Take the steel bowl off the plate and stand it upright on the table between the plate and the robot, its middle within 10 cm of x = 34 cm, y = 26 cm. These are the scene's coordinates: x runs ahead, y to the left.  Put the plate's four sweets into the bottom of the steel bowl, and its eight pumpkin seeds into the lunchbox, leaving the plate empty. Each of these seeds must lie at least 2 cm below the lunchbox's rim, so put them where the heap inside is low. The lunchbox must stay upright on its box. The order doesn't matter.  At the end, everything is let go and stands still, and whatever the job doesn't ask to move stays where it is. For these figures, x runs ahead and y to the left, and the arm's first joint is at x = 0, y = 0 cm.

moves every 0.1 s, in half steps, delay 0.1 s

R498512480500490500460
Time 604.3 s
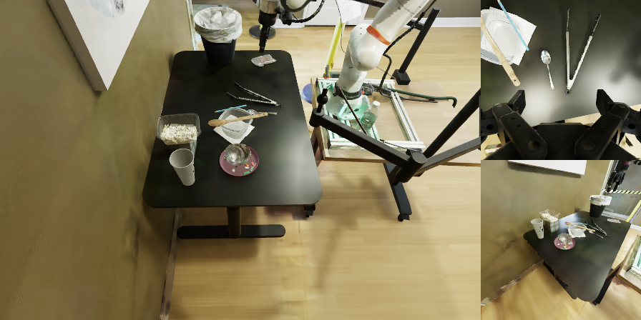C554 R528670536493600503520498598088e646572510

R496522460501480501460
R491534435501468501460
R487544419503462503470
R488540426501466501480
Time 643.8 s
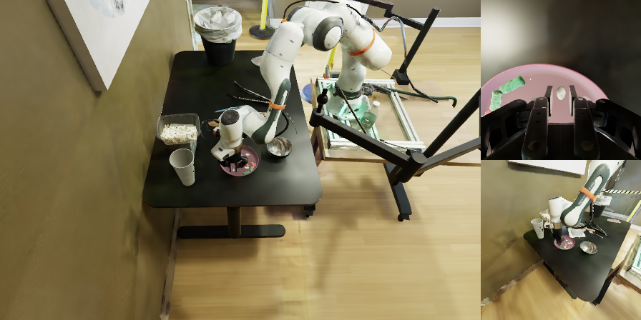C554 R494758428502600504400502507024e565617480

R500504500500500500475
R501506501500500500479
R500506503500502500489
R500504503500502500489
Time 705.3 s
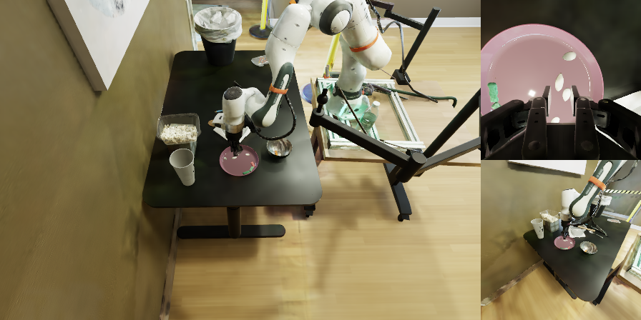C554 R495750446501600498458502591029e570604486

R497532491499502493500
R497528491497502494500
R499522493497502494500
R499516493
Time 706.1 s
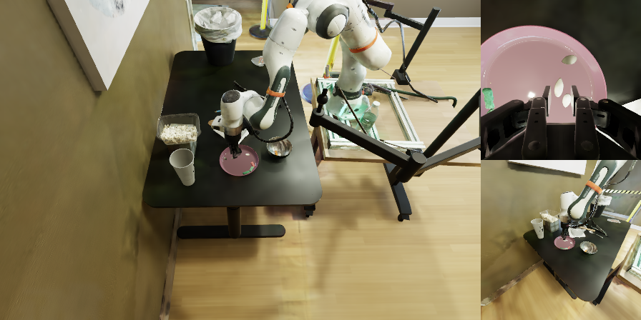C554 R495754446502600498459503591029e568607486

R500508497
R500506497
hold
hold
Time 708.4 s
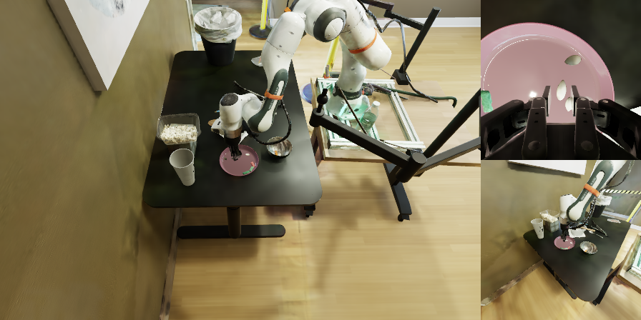C554 R495757445505600498459504591029e567610485

R492508497
R492508497
R493508498
R493506498
R494504500
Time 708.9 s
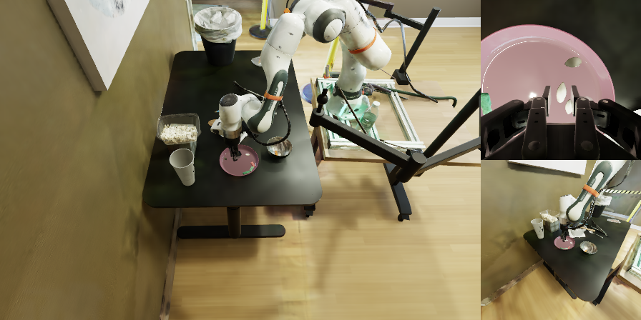C554 R495757445505600497459504591029e566610485

R497502500
hold
hold
hold
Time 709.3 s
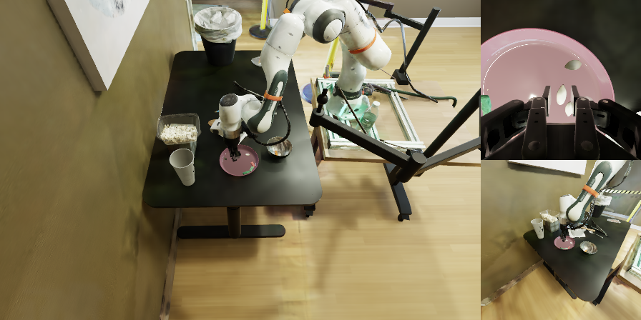C554 R494758445504600497459504591029e566611485

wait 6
R500502503501500501471
R500504503501500501471
R501504501501500499475
R504504502501500499485
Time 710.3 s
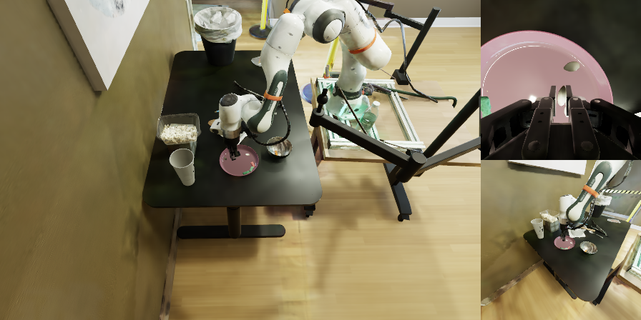C554 R494757445503600497459504591013e566611485

R500500500500500500489
R500500500500500500489
R500500500500500500489
hold
R500488500
R500476500
R500444500
R500410500
R488374505501502501490
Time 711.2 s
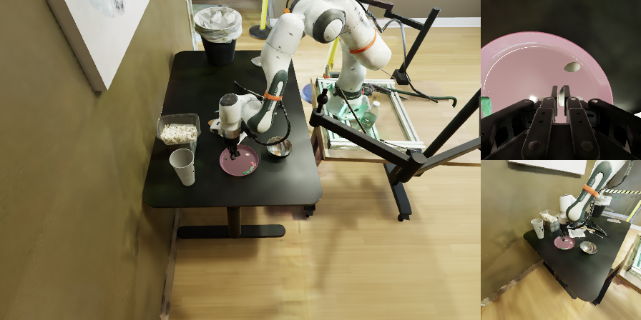C554 R493756444502600497459504591011e567610485

R483346511501506501490
R471334519500510503490
R462332524500514503490
R457336524498518504490
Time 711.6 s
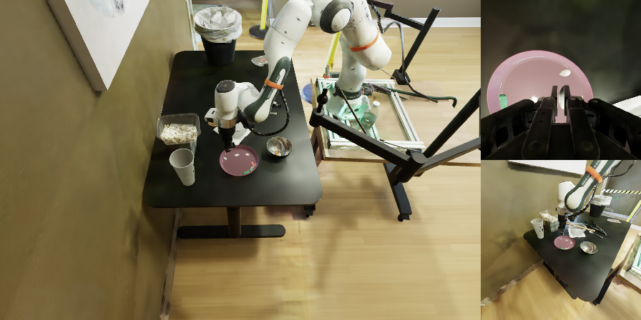C554 R486739445499600496460503592011e572602487

R451340524498520504490
R443348524498520504490
R437354523498520504490
R431380523497520503490
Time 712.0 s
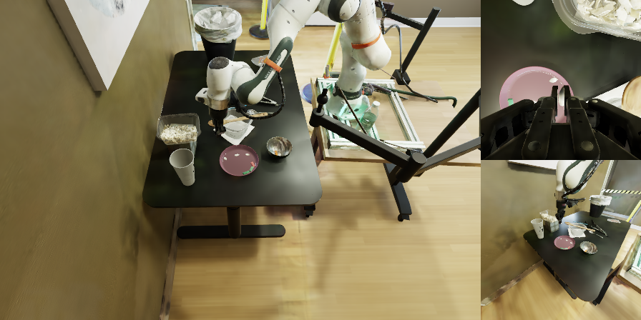C554 R476717448493600496467501594011e577595491

R430406522497518503490
R429428520496516501490
R450454514496512498490
R440472512496512498490
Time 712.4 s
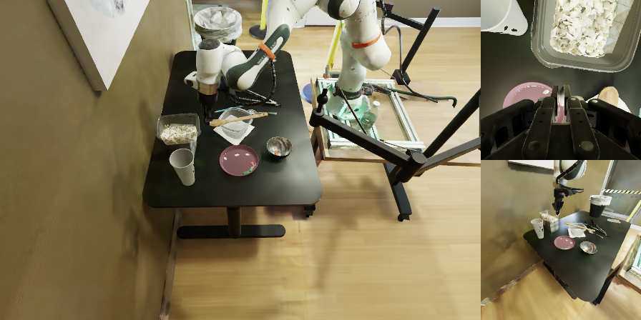C554 R465704452488599496473501596011e577594492

R430482513497512500490
R415486514497514500490
R433488510496512498490
R430504508496512498490
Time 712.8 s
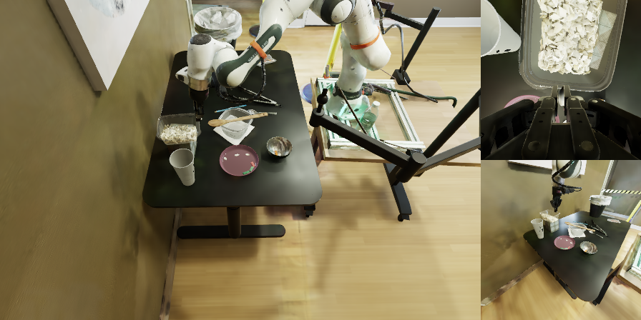C554 R456702455486599496477501597011e573599493

R428518507496514501490
R425526507496514501490
R438520506497512500490
R450524500494512500490
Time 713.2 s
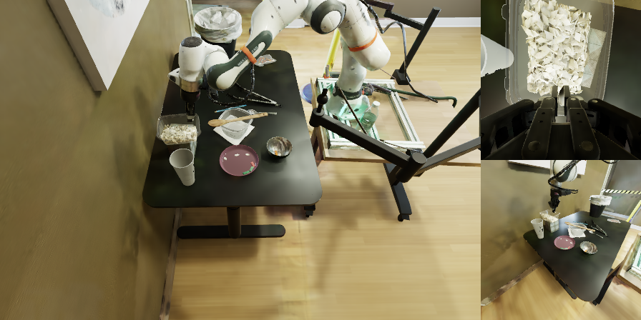C554 R446706457484599496480501598010e567606492

R463524496494512500490
R472522496494510500490
R476516495496510501490
R477512496494510503490
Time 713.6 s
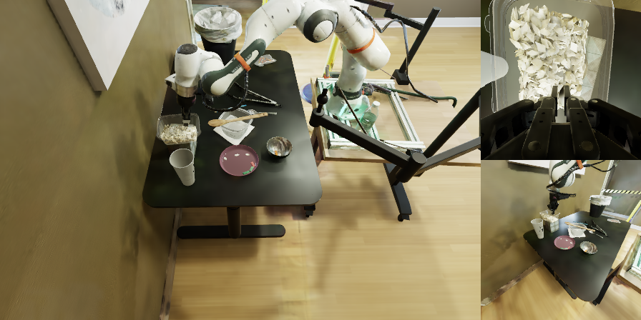C554 R442713457484599496483501599010e563612491

R480500496494508503490
R485498498496508501490
R487496498496508501490
R487498498496508501490
